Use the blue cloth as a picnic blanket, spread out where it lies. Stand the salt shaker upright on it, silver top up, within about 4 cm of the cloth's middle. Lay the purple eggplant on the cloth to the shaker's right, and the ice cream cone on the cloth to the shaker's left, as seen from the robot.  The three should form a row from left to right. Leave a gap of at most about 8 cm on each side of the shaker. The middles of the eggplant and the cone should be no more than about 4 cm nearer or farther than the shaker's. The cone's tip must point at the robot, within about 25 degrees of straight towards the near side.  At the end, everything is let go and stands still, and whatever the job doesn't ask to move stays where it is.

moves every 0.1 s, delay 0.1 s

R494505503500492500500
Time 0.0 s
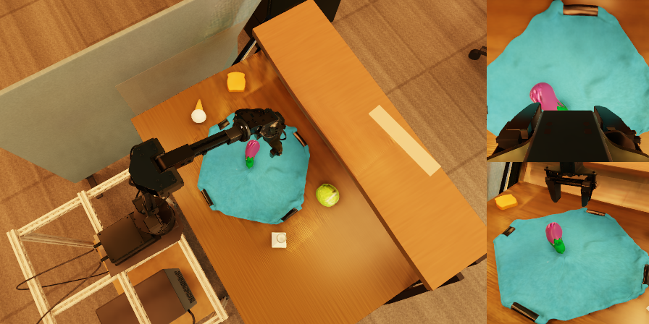C574 R515720322502600496438504579056

R490508507501485500500
R486512509501481501500
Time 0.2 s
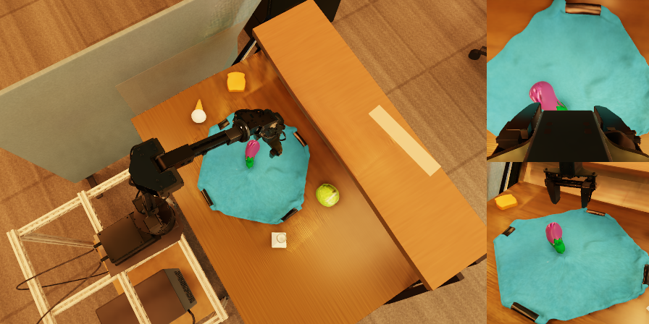C574 R513723323501600496429503571056

R485512511501482500500
R490508508500488500500
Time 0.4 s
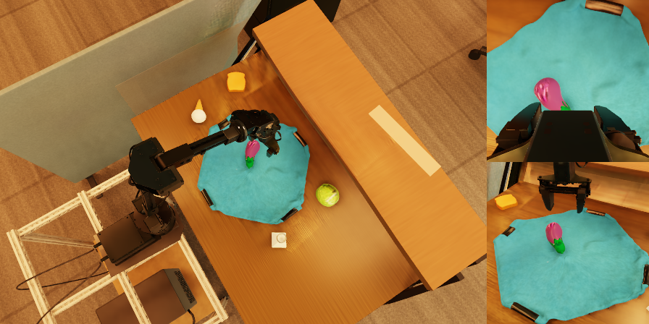C574 R511726324500600497423502564056

R493506507501488500500
R494507506501486500500
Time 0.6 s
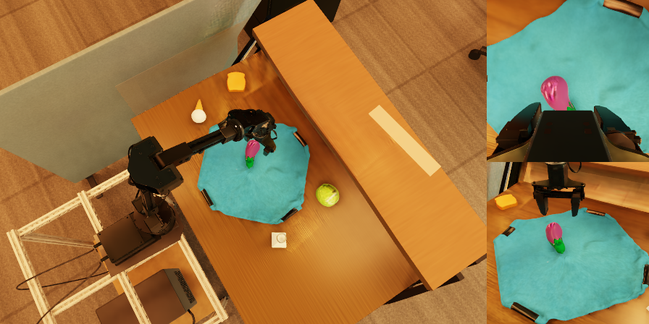C574 R509727325500600497417501556056

R494506505501489500500
R495506505501489500500
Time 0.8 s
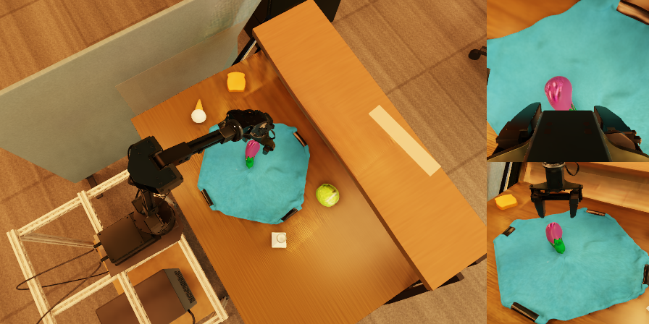C574 R508728326500600498414501551056

R496505504500488500500
R496506504500488500500
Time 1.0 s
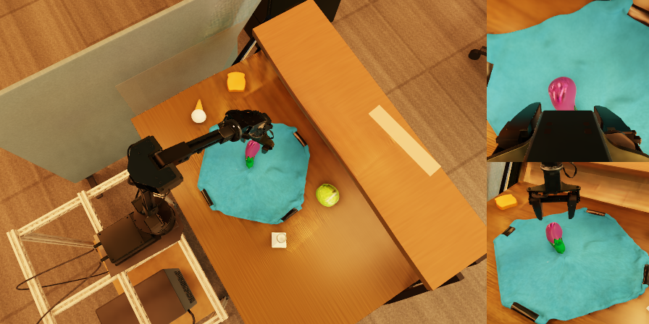C574 R507729326499600498410500544056

R498504504501491499500
R498505503501490500500
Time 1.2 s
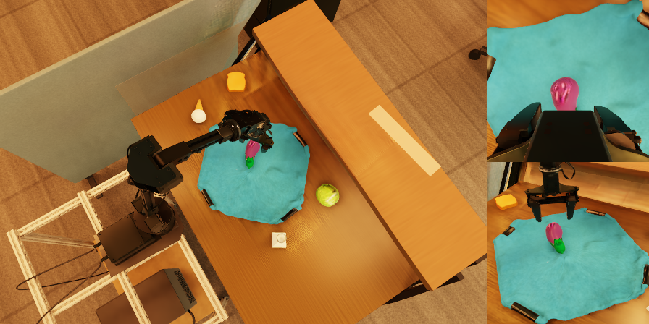C574 R506730327500600499408500539056

R499506503500486500500
R499506503500488500500
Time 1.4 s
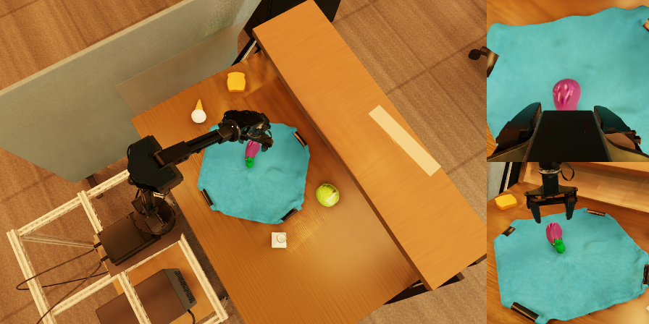C574 R506731327499600499405500530056

R499504502500494500500
R500501502
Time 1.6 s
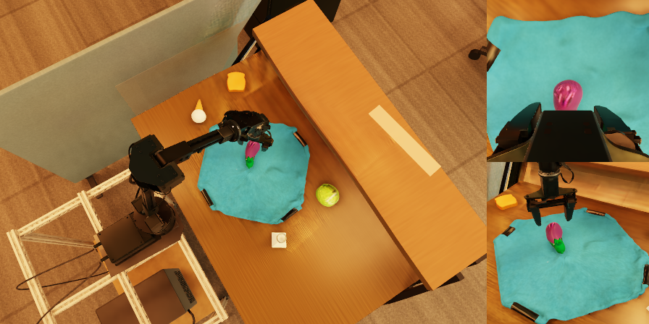C574 R506731327499600499403499526056

hold
hold
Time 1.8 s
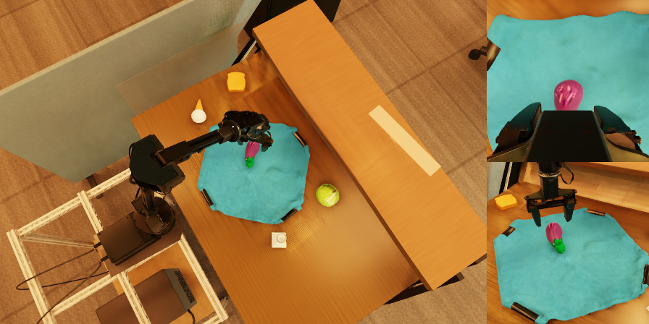C574 R506732328499600499403499525056

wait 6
R500509500
R499519500
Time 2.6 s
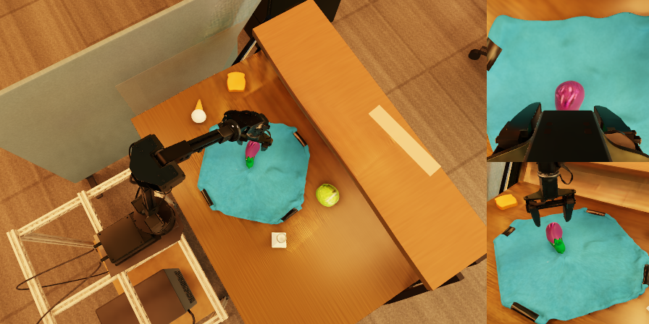C574 R506732328500600500403500525056

R498525498
R498526498
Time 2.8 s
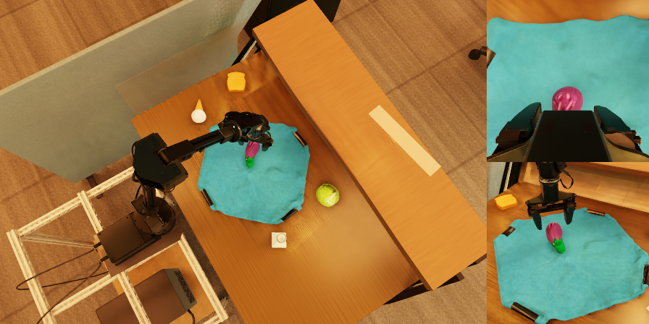C574 R506738328500600500403500525056

R498521498
R498515498
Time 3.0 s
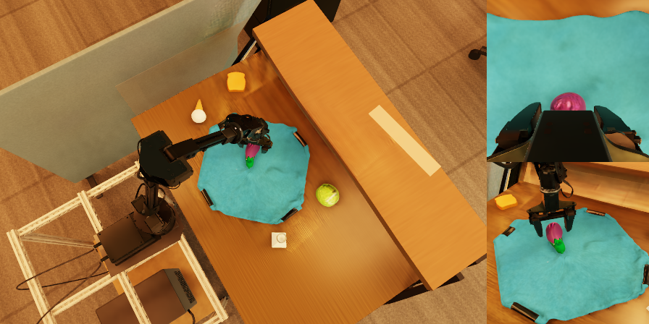C574 R506742328500600500403500525056

R498508498499501501460
R499503499500500501460
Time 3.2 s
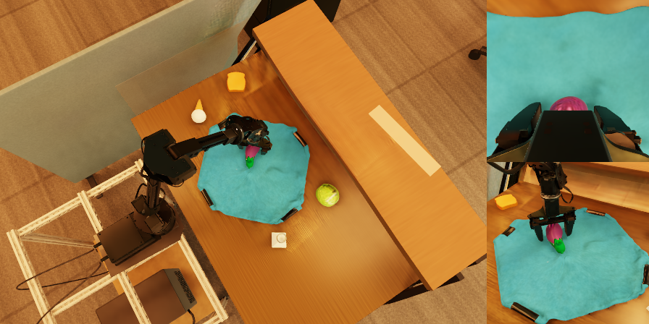C574 R506743328500600499403500524039

R499502499500500501460
R499501499500501500465
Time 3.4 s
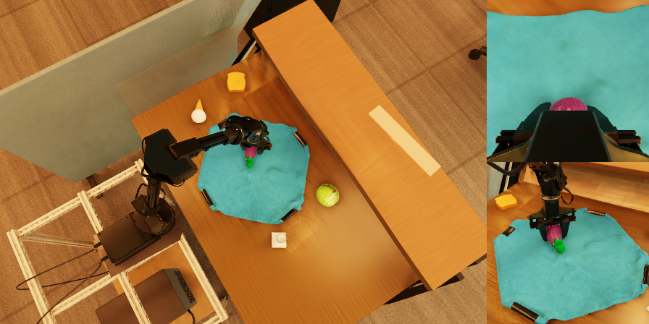C574 R506743328500600499403500524035

R499501499500501500465
R499501498499501500466
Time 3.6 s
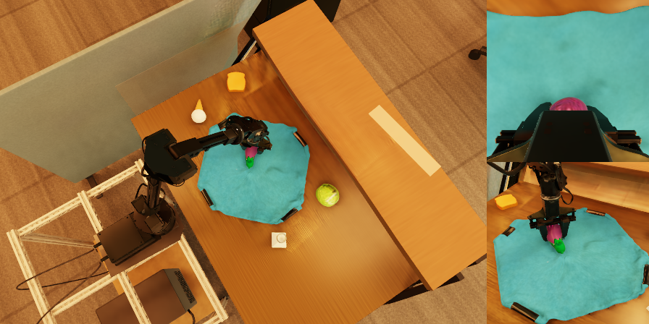C574 R506743328500600500403500524035

R499490499
R499478499
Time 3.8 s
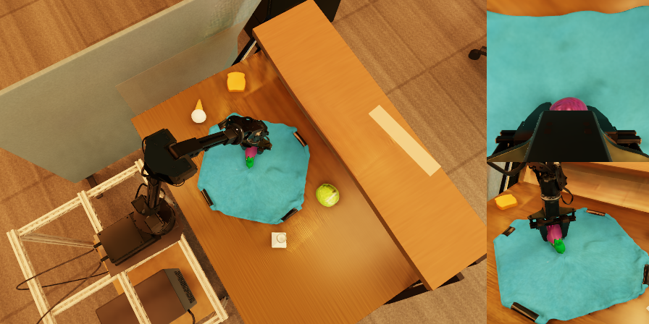C574 R506743328499600499403500524035

R499474499
R501470501
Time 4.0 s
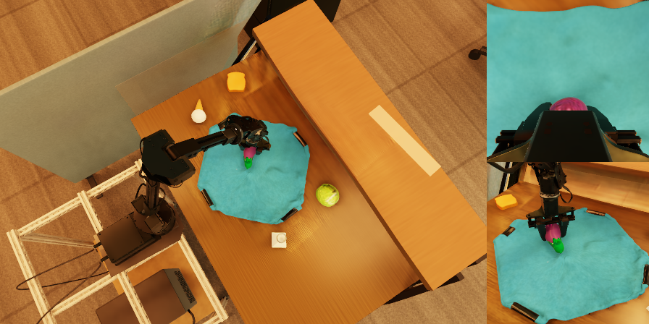C574 R505738327497600498403498524035

R502479502
R502489501
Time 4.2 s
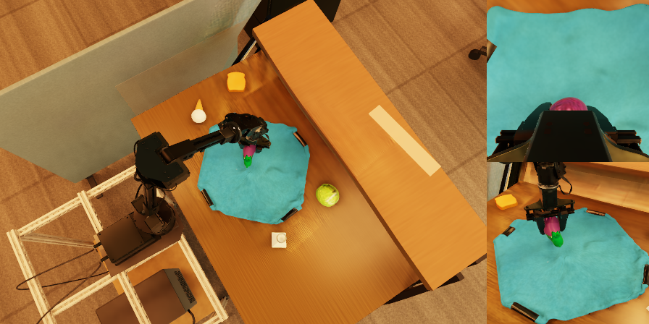C574 R505735327498600498403499524035

R501496501
R501497500
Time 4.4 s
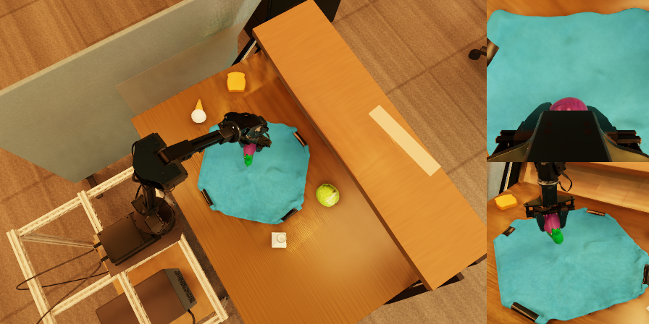C574 R505735327498600498403499524035

R501497500
R501497500
R501497500
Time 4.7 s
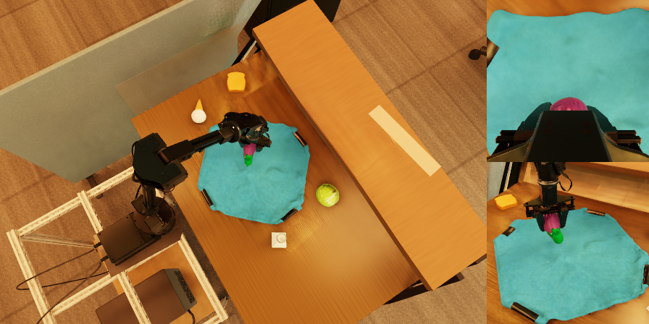C574 R505735328498600498403498524035

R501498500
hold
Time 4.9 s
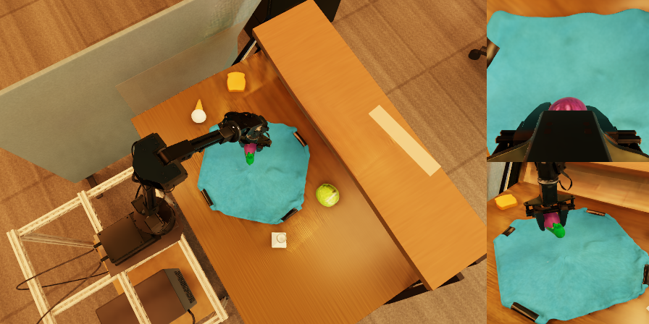C574 R505734328498600498403499524030

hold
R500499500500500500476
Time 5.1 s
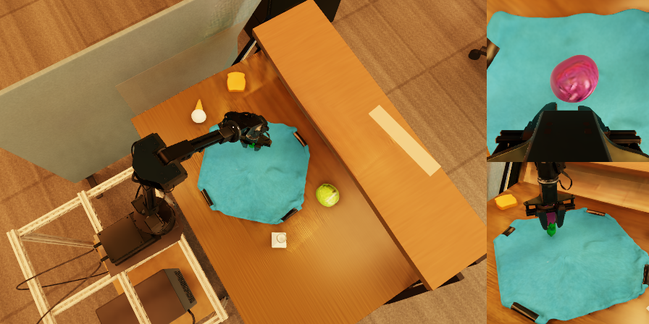C574 R505734328498600498403499524004

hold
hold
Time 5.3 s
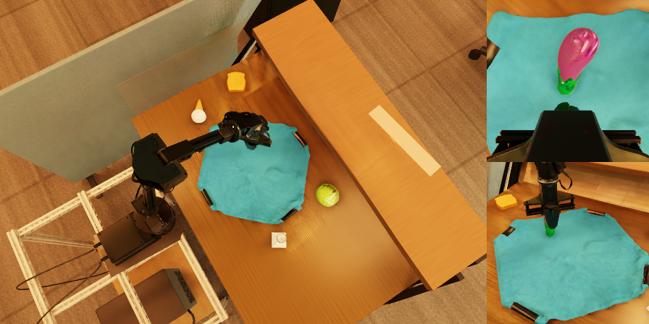C574 R505734328498600498403499524000

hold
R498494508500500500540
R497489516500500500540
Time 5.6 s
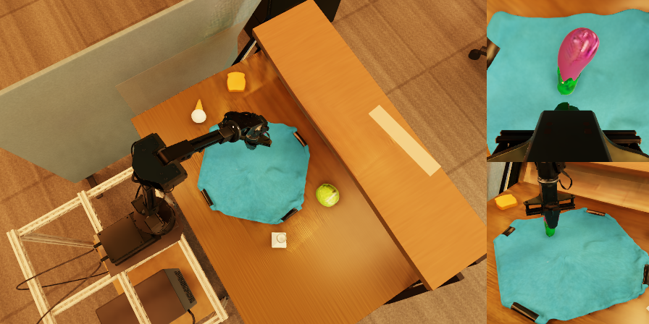C574 R505733328498600498403498526010

R496490525501499500540
R495494527501498500525
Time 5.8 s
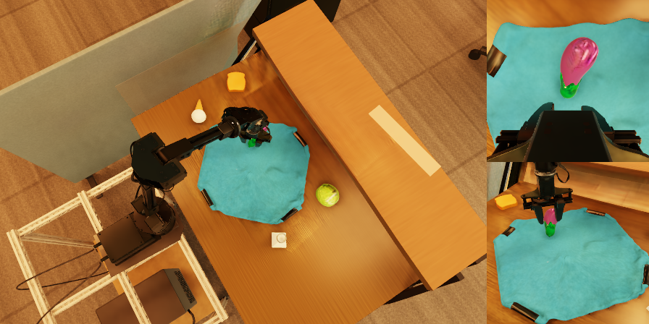C574 R505730332499600499403499526044

R496499518500498500512
R495503515
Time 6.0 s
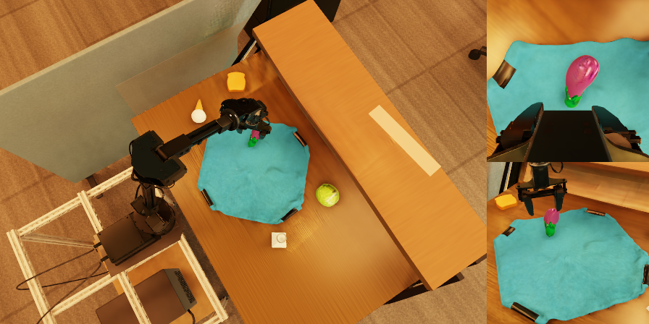C574 R504729337500600500403500525055

R496503515
R496503513
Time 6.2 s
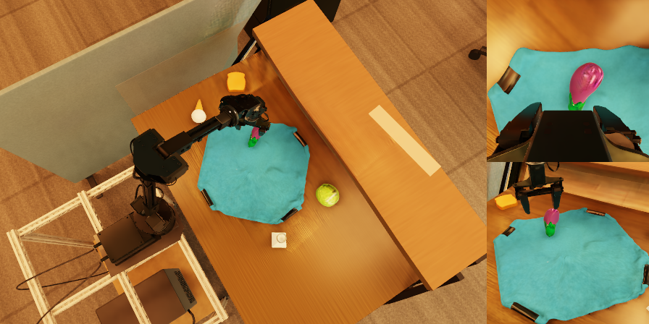C574 R504729339500600500403500525055

R497503511
R498503510
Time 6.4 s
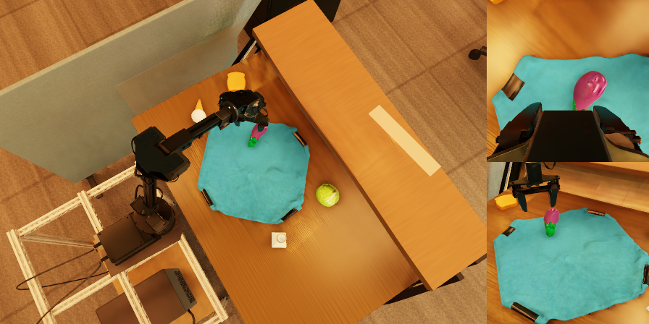C574 R503729341500600500403500524055

R497503509
R497503507
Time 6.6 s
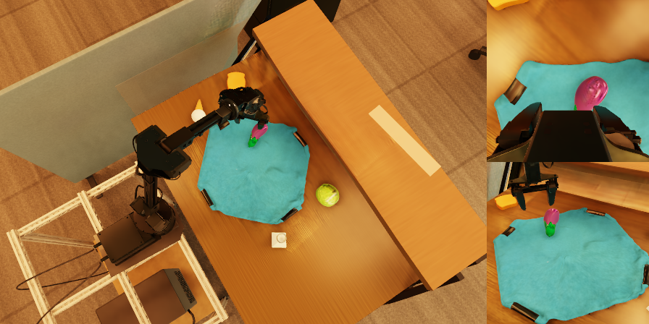C574 R503729343500600500403500524055

R498503506
R498503507
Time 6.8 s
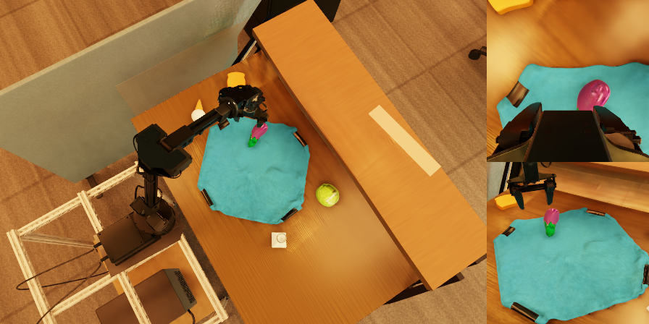C574 R503729344500600500403500524055

R498504507
R498503505
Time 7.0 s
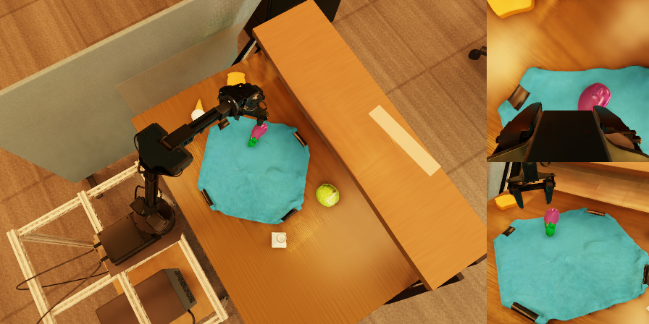C574 R503729346500600500403500524055

R499503502
R499503500
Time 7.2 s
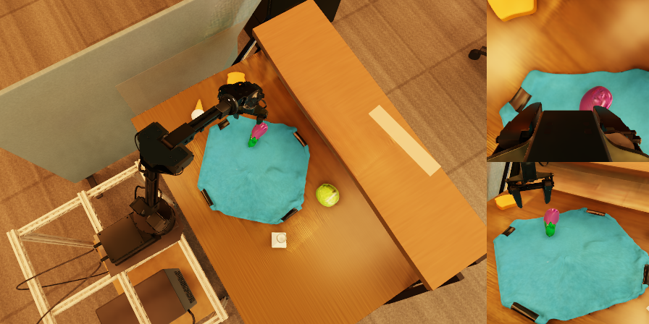C574 R503729346499600500403499524055

R499502500
R499503500
R499502500
R499502500
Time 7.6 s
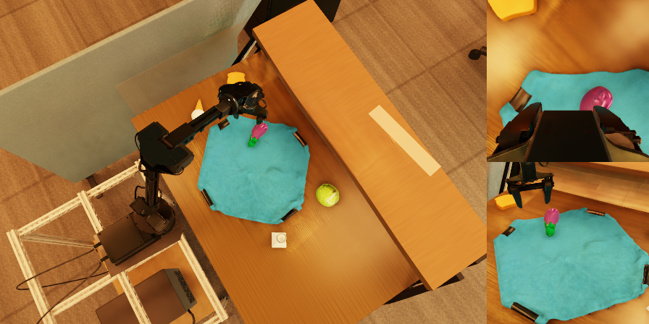C574 R503729346499600500403499524055

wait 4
R506501498500505500500
R512501495500510500500
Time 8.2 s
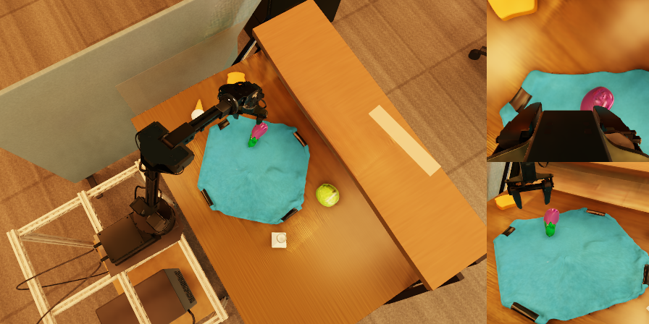C574 R503730346499600499403499526055

R516502493500512500500
R516502492500512500500
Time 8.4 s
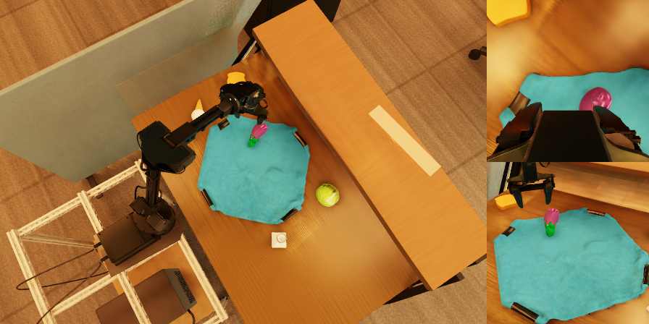C574 R506730346499600500406499534055

R513502492499509500500
R510502494499508501500
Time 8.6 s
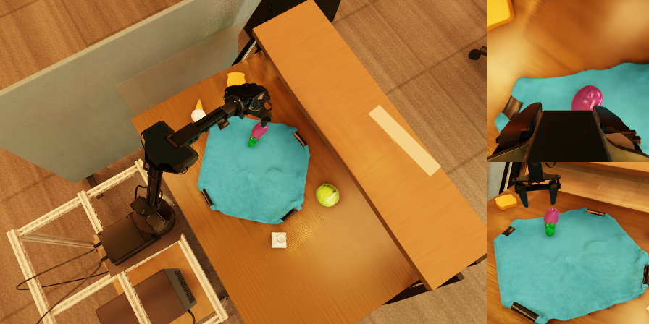C574 R507731345499600499408499540055

R509502495500508501500
R510502494500508500500
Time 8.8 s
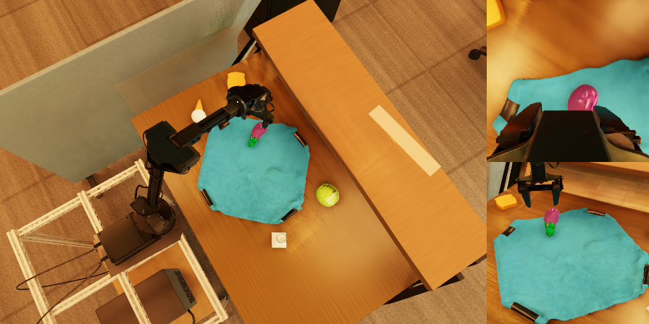C574 R508731344498600499410499543055

R508501495500506500500
R507502496500508500500
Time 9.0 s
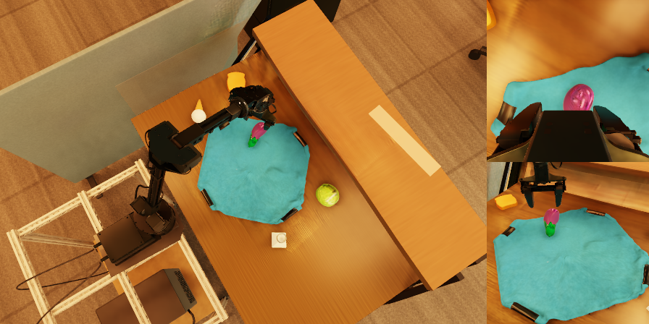C574 R510731344498600499411499546055

R507503495500510500500
R507503496500508500500
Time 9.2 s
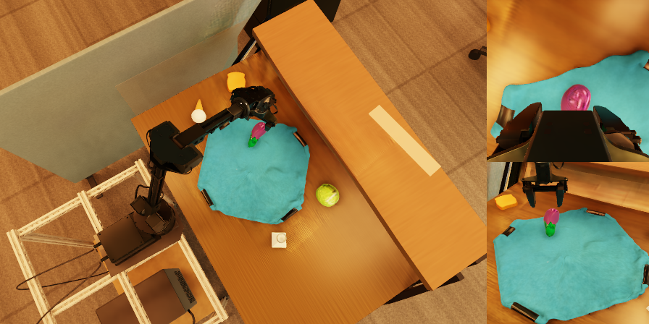C574 R510732343498600499414499552055

R505501496500504500500
R504500498
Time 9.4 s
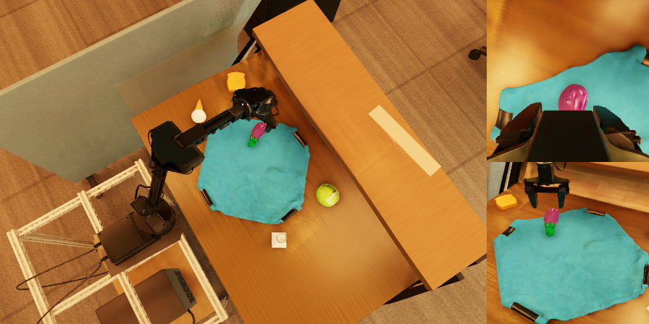C574 R511732343498600499416499554055

R503500498
R503500498
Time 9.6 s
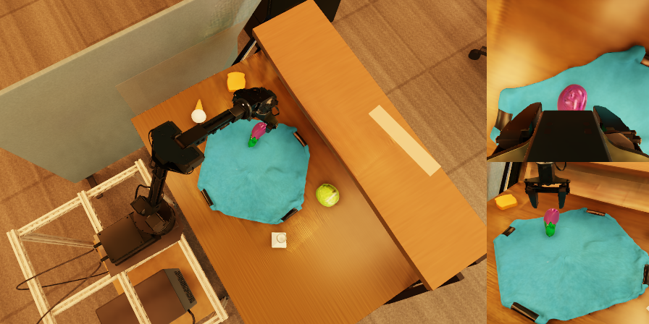C574 R511732343498600499416499555055

R503500498
R502500498
hold
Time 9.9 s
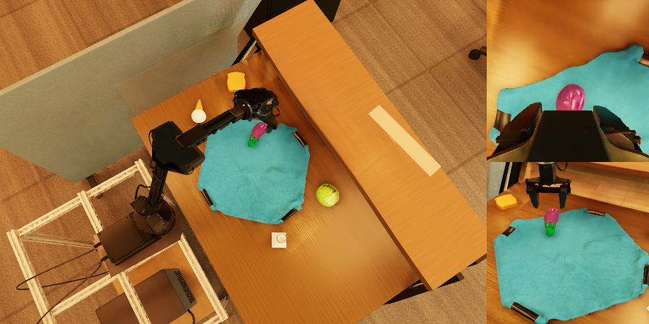C574 R512732342498600499416499555055

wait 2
R500509500
R500518500
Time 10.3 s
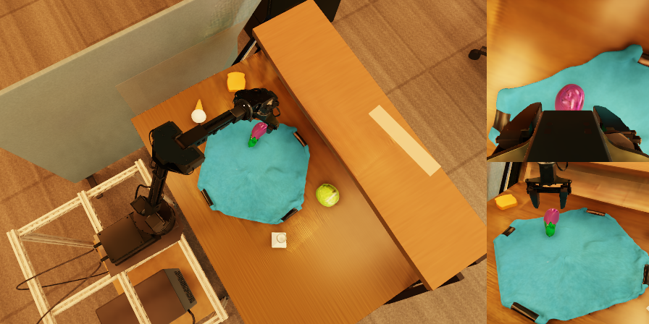C574 R512733343498600499416499555055

R500525499
R498528499
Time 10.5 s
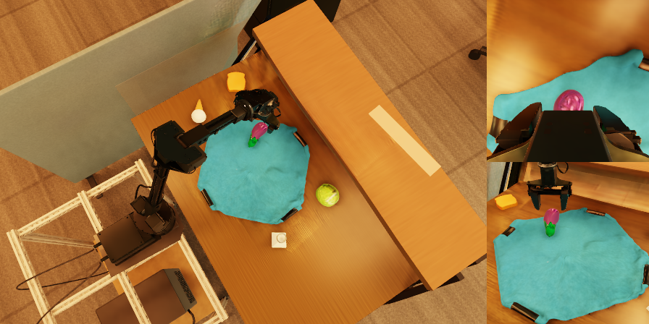C574 R513736343499600500417499555055

R498523498
R498517498
